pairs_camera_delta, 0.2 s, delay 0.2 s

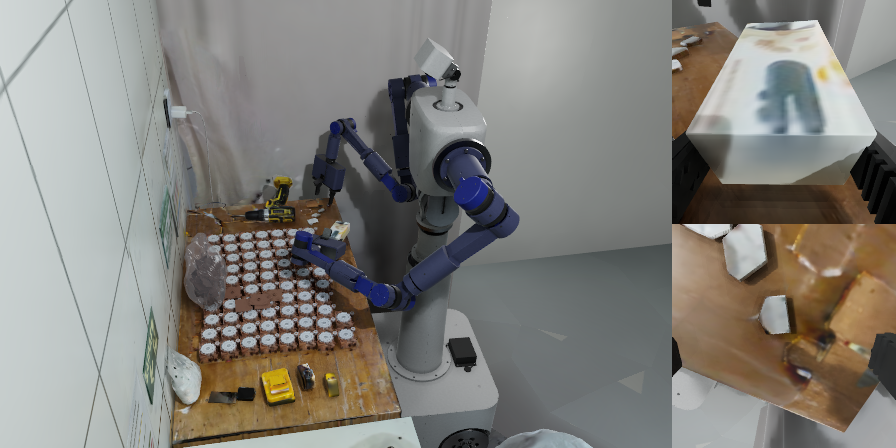R -47 -108 2331, -17 88 45, -59 -46 66, 82. L -11 56 2128, 37 -20 91, 92 23 -32, 52. Camera 1291, 0 -83 -56

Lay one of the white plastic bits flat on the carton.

R: position x=-1 y=+5 z=+1 rotation rx=+0.0 ry=-1.9 rz=-1.3 grip=-40 | L: position x=+0 y=+0 z=+0 grip=-40
